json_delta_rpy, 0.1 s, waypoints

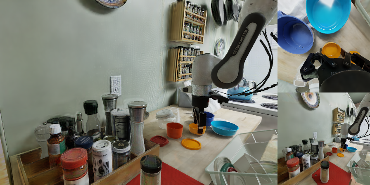R 383 115 21, -2 -1 -100, -65 76 0, 76. Camera 79 774 332, 73 -66 -20, -67 -74 1

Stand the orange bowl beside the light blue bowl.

{"arm": {"position": {"x": 13.8, "y": 3.4, "z": -6.2}, "rotation": {"roll": 0.8, "pitch": -0.8, "yaw": -0.6}, "grip": 0.41}}
